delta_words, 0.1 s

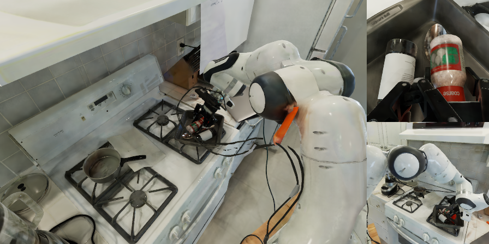R 61 723 693, -54 78 -31, -56 -5 83, 46. Camera 786, -1 71 71, 100 1 0

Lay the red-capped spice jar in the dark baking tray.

R left 11 down 12 away 17 tipaway 1 tipleft 3 close 40
